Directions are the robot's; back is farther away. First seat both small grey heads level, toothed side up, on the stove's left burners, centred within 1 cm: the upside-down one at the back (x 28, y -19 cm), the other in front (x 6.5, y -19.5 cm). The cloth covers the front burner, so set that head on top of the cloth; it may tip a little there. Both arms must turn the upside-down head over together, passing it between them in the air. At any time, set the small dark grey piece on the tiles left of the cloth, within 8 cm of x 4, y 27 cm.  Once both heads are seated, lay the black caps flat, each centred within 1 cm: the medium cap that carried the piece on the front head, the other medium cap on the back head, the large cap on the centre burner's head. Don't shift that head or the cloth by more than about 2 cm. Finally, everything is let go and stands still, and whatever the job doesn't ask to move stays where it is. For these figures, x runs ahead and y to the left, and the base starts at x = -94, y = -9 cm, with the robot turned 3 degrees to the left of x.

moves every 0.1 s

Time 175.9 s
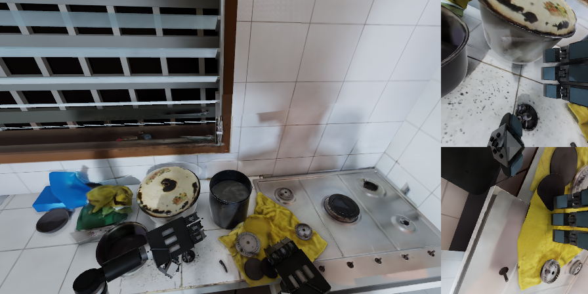C537 R555702323517598508478512403087e631638223 L467690345470589534537478590067e414644237 E500537

R503500489
R503500489
R501494493
R500489498
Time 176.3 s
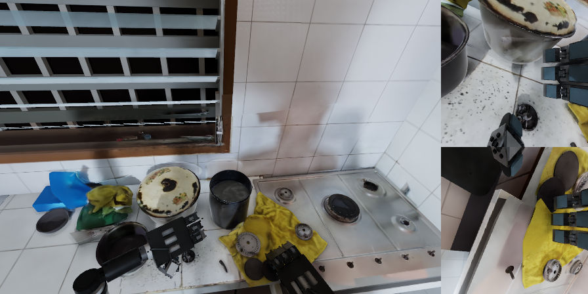C537 R555700318518598508479512403087e632636220 L467690345470589534537478590067e414644237 E500537

R503488500
R506488500
R506488500
R506492505498501500500
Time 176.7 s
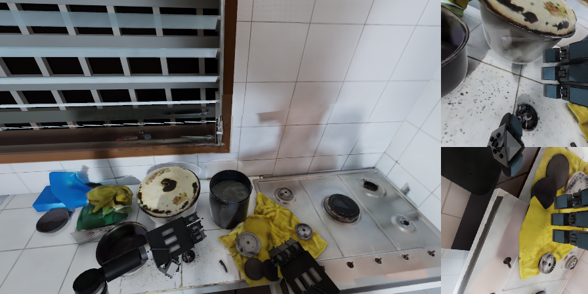C537 R557695318517598508479511403087e634635218 L467690345470589534537478590067e414644237 E500537

R506495510496501499500
R507496511495501499500
R507497511494501499500
R504498508496501500500
